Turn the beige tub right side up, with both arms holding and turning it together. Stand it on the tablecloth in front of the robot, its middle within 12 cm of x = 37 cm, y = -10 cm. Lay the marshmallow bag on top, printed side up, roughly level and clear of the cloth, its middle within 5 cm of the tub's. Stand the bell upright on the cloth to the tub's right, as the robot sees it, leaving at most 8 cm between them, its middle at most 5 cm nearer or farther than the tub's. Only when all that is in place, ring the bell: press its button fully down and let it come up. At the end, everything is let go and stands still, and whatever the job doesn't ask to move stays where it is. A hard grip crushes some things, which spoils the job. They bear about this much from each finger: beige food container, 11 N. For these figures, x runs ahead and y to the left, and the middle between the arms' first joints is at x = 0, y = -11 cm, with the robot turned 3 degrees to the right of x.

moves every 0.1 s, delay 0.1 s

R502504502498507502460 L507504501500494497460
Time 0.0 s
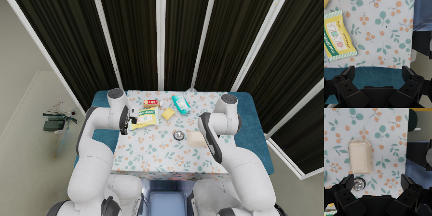C555 R577736366501600500494500400085e569652247 L450734374499600503492503400085e445652253

R504509503495515504460 L515509503499487494460
R506513505493522506460 L522513504499481491460
R507517507491525508460 L527518505498479490460
R508519509490527508460 L529522505497478490460
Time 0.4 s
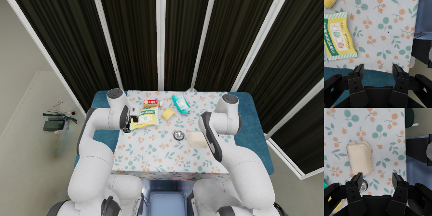C555 R578738366499600498482498402049e568651249 L454734374504600504504504400048e445652253

R508519510489527508460 L529525506496477490460
R508519511489527508470 L530525506495477490466
R507518511488527508485 L530525507495477490482
R508518511488527508500 L531525507494477490500
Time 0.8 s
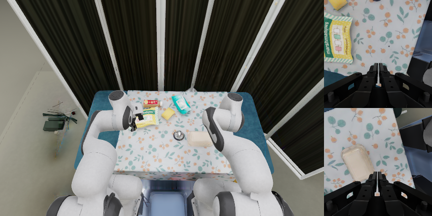C555 R580743368492599492458489410003e568648258 L462739376514599503527500404002e446651256

R508518510488527508500 L532525507493476490500
R508518510488527508500 L534526506492476490500
R508519509487527508500 L535526506492476490500
R507519510487527508499 L536526506491476491499
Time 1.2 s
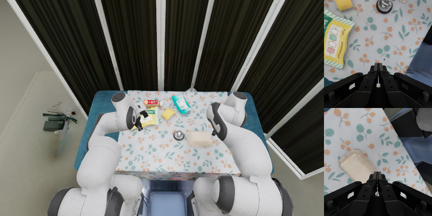C555 R584749370482597486435478427001e569645269 L472744377524597502551489414001e447649262

R508519510487527508499 L536527506491476491499
R508519510487527507499 L537527506490476491499
R508519510486527507499 L538527506490476491499
R508519511486527507499 L538527506489476492499
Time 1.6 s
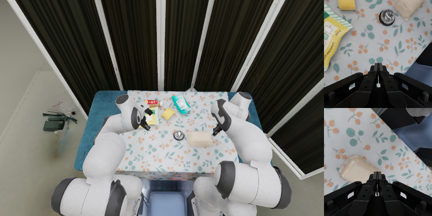C555 R586754372473595482420468449001e572644279 L482750379533594502568478430001e449647268

R508519511486527507499 L538527506488476492499
R508519511486526507499 L538527506488476492499
R509519511485526507499 L538526507488476492499
R509519511485525507499 L537525508487476493499
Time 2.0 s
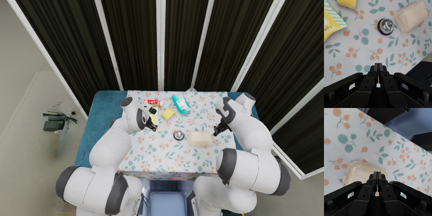C555 R589759374465591480413460472001e574644288 L491755380539592501579467449001e450645274

R509519512485525507499 L538525508486476493499
R508519512485525507499 L538524509486476493499
R508519512485525507499 L539524510486476493499
R508519511485524507499 L538524510486476494499
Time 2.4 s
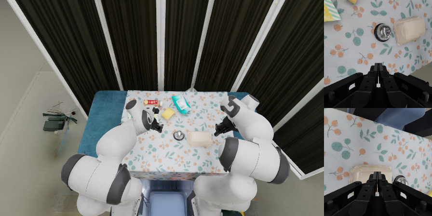C555 R592765377455586478411454502001e579646298 L502761381546589500586455477001e451644283

R508518511485524506499 L538524510485477494499
R508518511485524506499 L538524510485477494499
R508517511485524507499 L537523510485477494499
R508517511485523507499 L536524510484477495499
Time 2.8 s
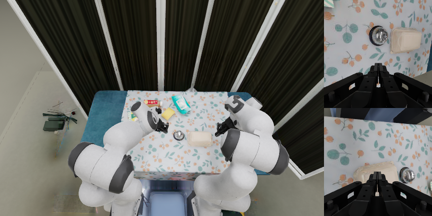C555 R595770379448582479415453525001e582648306 L511766383550586500586450501001e453644291

R508517511485523507499 L536524510484477495499
R508518511484522507499 L535524510484476495499
R507518511484522507499 L534524509484476495499
R507517511484522507499 L533524509484477496499
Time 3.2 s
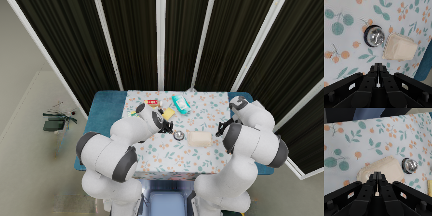C555 R597774381440577480426454548001e586651313 L519771384555584499580448528001e456645300

R507517511484522507499 L532523508483477496499
R507516510484521507499 L532522508483477497499
R507516510484521507499 L531522508483477497499
R507515510484521507499 L530522508483477497499
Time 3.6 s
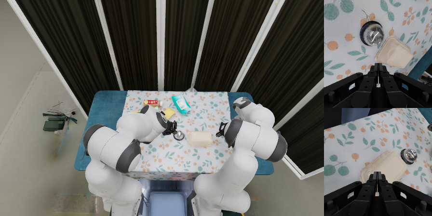C555 R599780383432571483442460571001e591655320 L528776386558582499568453556001e459647309

R507515510484521508499 L529522508483477497499
R507515510484520508499 L528522508483477498499
R507515510484520508499 L527522508483477498499
R506514509484520508499 L526522507483477498499
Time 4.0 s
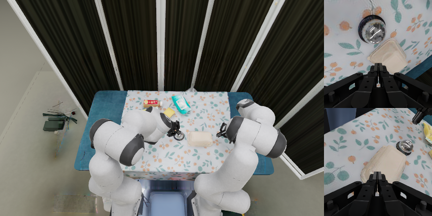C555 R601784385426566487456468584001e594659324 L534780387560580499554461575001e461649315

R506514509484520508499 L524521506483477498499
R505513509484519508499 L523521506483477499499
R505512508485518508499 L521520505484478499499
R504509507489514507499 L517516505488484500499
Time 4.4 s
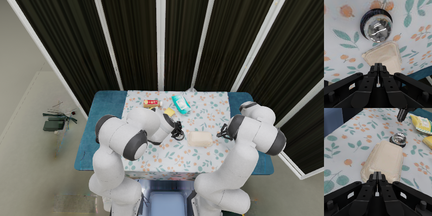C555 R603788386421560492474479594001e598663328 L539784388561579499535474590001e463652321

R503508507489513506499 L515515504489485500499
R503506506490512506499 L513514504489485500499
R502506506490512507499 L513513504489485500499
R502504506492509506499 L511512503492489500499
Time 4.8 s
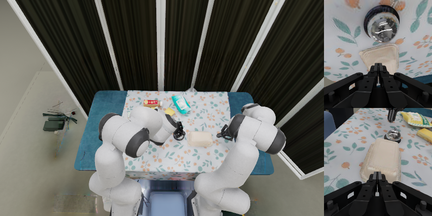C555 R603790387418556496487489599001e600666331 L543787389561579499519486597001e465654324

R503505505491510506499 L511512503491488500499
R503506506490512506499 L511513503490486500499
R503507506490513507499 L511514503489485500499
R502505505493510506499e502512512 L510512502492489500499
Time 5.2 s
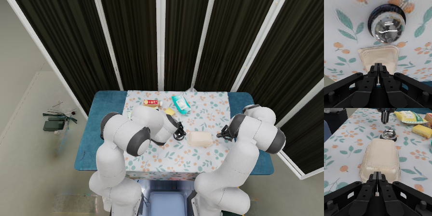C555 R604791388416554499497497600001e601667332 L544788389561579499508495600001e466655326

R502504504495506505499e501510511 L508511502495493500499
R502502504497504503499 L507509502497496500499
R500502505497502502499 L506508502498497500499
R499501505498502502499 L505507502
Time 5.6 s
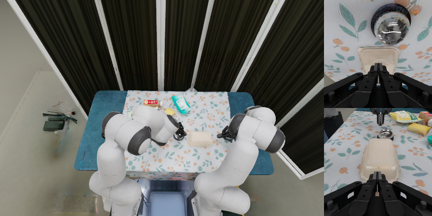C555 R605792387415552501501499600001e602669333 L545789389561579499504498600001e467656327

R498501505498502503499 L505507502
R499502504498502502499 L504506501
R500502502 L503505501
R501502501 L502503501
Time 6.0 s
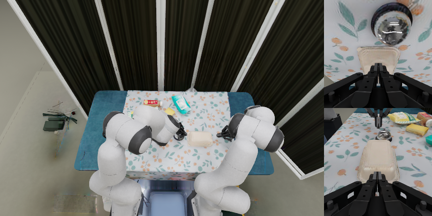C555 R604792389414550502502501600001e602669334 L546791389561579499502499600001e468656328

hold
hold
L499498500
L499498500
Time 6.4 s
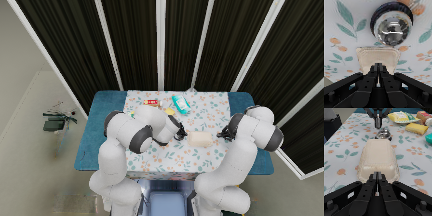C555 R604793389413550502503501600001e602670335 L546791390561579499502500600001e468657329

L499498499
L499498499
L499498499
L499498499
L499498499
L499498499
R496508499 L501507499
R493515499 L502515500
R491521498 L503521500500502500499
R490525498 L503525501
R491526497501501499499 L503525503
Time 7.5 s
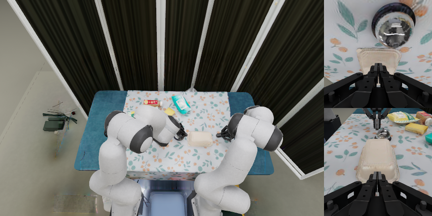C555 R603794389413549502503502600001e602671336 L547793389561579499501501600001e469658330

R491524498 L506522505
R492520498e494508510 L508519505
R492517498503499499499e493506510 L509516505
R492516497503498499499 L509514505
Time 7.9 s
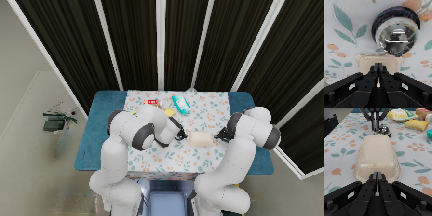C555 R601799389413549503505503600001e602673338 L547797389561579498502501600001e470660333

R492515496503498499499 L509514504
R494513496503498499499 L508512504
R497512495503499498499 L506511504
R499510495503499498499 L504509504
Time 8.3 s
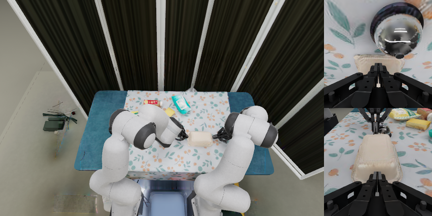C555 R599801390413549502504504600001e600674340 L549799389561579498502501600001e471662335

R500509495503499498499 L503507503
R500508496503499498499 L502506503
R500508496503499498499 L502506503
R499507496 L502506502
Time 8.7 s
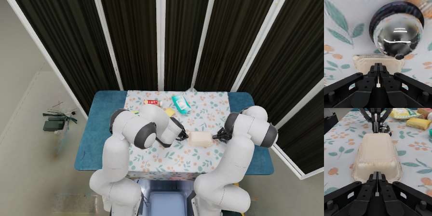C555 R599802389413549502504503600001e600674340 L550800390561579498502501600001e472663335

R499505497 L502505502
R499503498 L502503501
hold
hold
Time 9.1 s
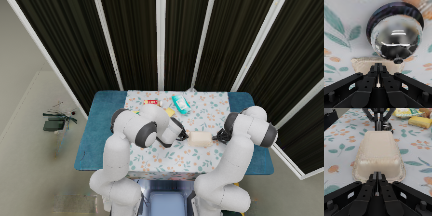C555 R599803388414550503503501600001e600674340 L550802390561579498503500600001e472664337

L499497500
L499498500
L498498500
L498498500
L498498500
L498498500
L499498499
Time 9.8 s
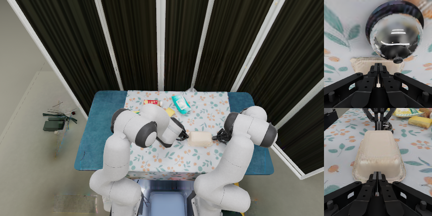C555 R599803388414550503504501600001e600674340 L550802390561579498503500600001e472664337

R498500501 L502498499
R495500501 L505498498
R492500501 L508498498
R489500500 L510499499
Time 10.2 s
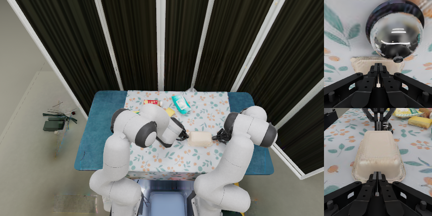C555 R598803389414550503503501600001e600674340 L551802390562579498504500600001e472664337

R489500500 L510499500
R491499499 L507500501
R493499498 L507501500
R494499498 L507501499
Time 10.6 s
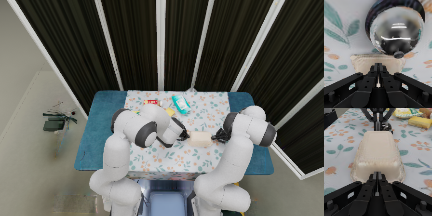C555 R597803389414550503503501600001e599674341 L552801390562579499504499600001e472664337

R494499498 L507501499
R494499498 L507501499
R494499498 L507501499
R494499498 L507501499
R494499498 L507501499
R494499498 L507501499
R493499498 L507501499
R493499498 L506501499
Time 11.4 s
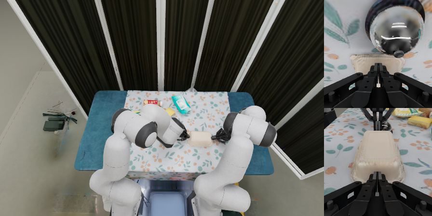C555 R597803389414551503504500600001e599674340 L552801390561579499503499600001e473664337

R493499498 L506501499
R493499499 L506501499
R493499499 L506501499
R493489499 L506491499
R493479499499499503499 L506481499
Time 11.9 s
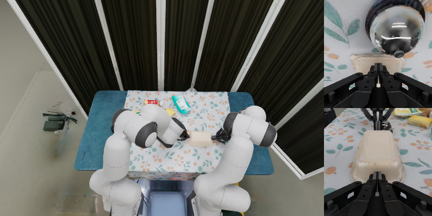C555 R597803389414552504504500600001e599673339 L552801390561579499502499600001e472664336

R490462498500499505499 L504464499500501495499
R488446497500499508499 L501448498501502491499
R481439494505499512499 L495440495506503486499
R475438491510499515499 L489437490511504482499
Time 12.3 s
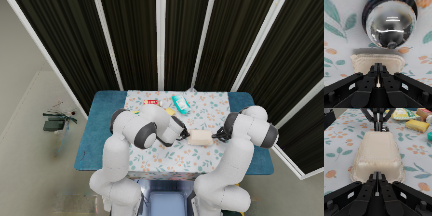C555 R597797390414551506505497600001e598670337 L552796392563578501501498600001e471662334

R471449488516498515499 L485446486517506482499
R470460488521498514499 L484456483522507483499
R470471489524498513499 L484466483524508485499
R470476490525497512499 L485472483525509486499
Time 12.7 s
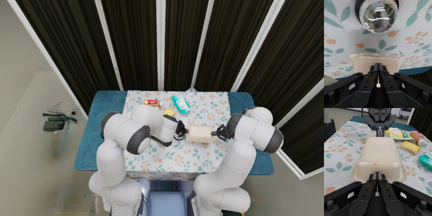C555 R592785389410541512505482598001e597664330 L547784393574566511502481598001e465655326

R470478492526497511499 L484475485526509487499
R470479493526496511499 L484476487526509487499
R469479494527496510499 L483477488527509487499
R469479494527496510499 L482477488527510486499
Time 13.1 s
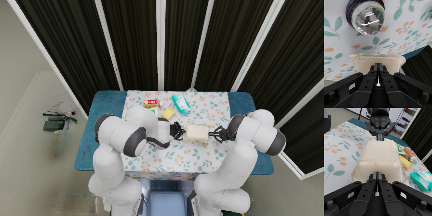C555 R585782387407530521506455589001e597662328 L541781391582553522506455589001e461652323

R467479493527495509499 L481479488528510487499
R467480493527495509499 L480480488528510487499
R466481493527494509499 L479482488528510488499
R466481493527494508499 L479484488527510488499
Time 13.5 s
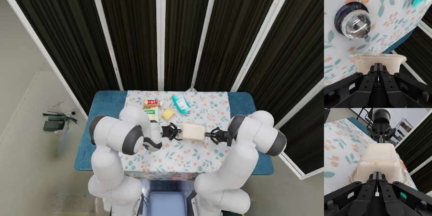C555 R579780386406522525505436576001e598662328 L534779391588540525507435576001e458652323

R467483493527494508499 L480487487527511489499
R467485493527494507499 L480490485526513489499
R467487493527493507499 L480495484526514490499
R467488494527493506499 L480498484526515490499
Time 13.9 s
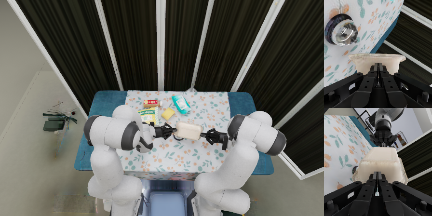C555 R569778383404513525503416554001e597662328 L525775391594523526506415552001e453653327

R467490495527493506499 L481500484526515491499
R468491497527494505499 L482500485526515491499
R469492497527494505499 L482500487526516491499
R469493497527493504499 L482499488526516492499
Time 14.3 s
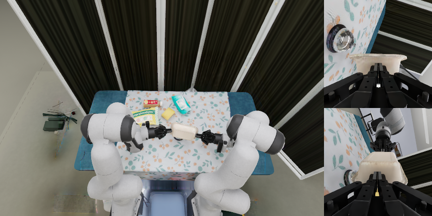C555 R560777382403507522500405531001e596663329 L516776390598511519506404528001e448657334

R469494497527493503499 L481499489526516492499
R468494498527493503499 L480498488526516492499
R468495499526493502499 L479498488526516492499
R468496499526493501499 L478498487526515493499
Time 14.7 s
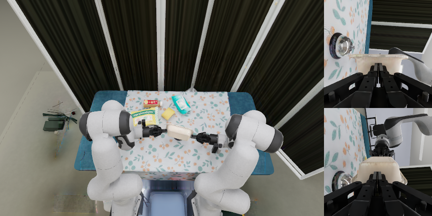C555 R553776380402503517498400508001e595663330 L509776390600505509504400506001e444661340

R468496500526494499499 L478498487526515493499
R469497501526494498499 L478498486526515494499
R470497501526494496499 L478497485526516494499
R470495502526494496499 L478497485526516495499
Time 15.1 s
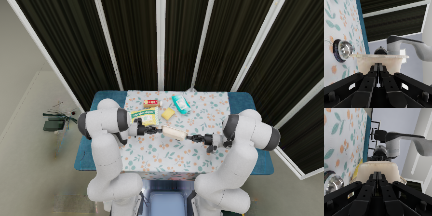C555 R543777377401503511495402479001e593663331 L500776390600501495500403477001e439666345

R471493503526495495499 L478497484526516495499
R472491504526495494499 L478497483526515495499
R473490504526496493499 L478497482526515496499
R474489504527496493499 L478498482526515496499
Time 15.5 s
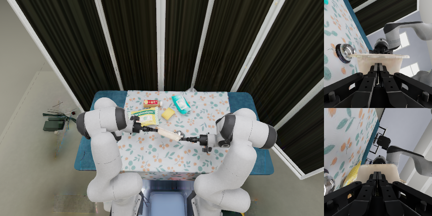C555 R536779376401507508490410458001e589661331 L493776390599503485496411455001e437668346

R474488505527496493499 L479499482526514497499
R475488505527496492499 L479499482525514497499
R475489506526496492499 L479500482525513497499
R475489506526496492499 L479500481526513497499
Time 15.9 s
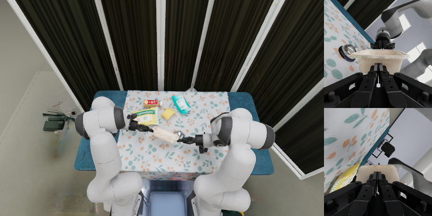C555 R528780374402517506483426435001e584657327 L485777390596510474489428431001e435668346

R476489506527497492499 L480501481526512498499
R477489506527497491499 L481502481526511499499
R478490506527497491499 L482503482527510500499
R479491507527497491499 L483503482527509501499
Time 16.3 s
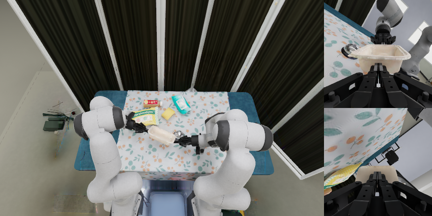C555 R523781372404526508479444420001e579654322 L480779390594516469482446418001e434668346

R481492508527497491499 L484502481528508502499
R482494509526498491499 L485502480528507503499
R483497509526498490499 L486503478528507503499
R485499510526498489499 L487505475528506504499
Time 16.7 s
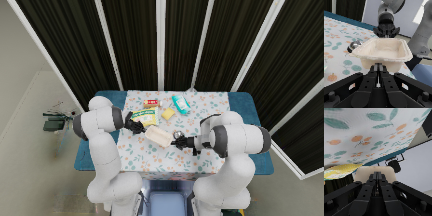C555 R518784371408537514475471408001e574651317 L475783391591529470477474406001e434666344

R487508511524498488499 L488513474526505506499
R488515512523499488499 L488521473525504508499
R491521513516499492499 L492525474517503507499
R494522515510499496499 L496525476510502504499
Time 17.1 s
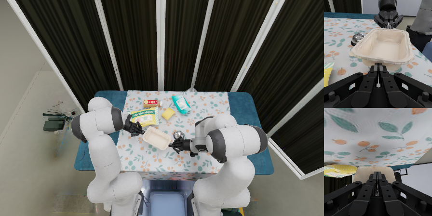C555 R514790369414547520474494404001e570650316 L471791390587542476475496403001e435664342

R497522518506500500499 L499521480505502502499
R497522521504501502499 L500519484503501500499
R497518524503501502499 L500516487
R497516527503501503499 L500515488
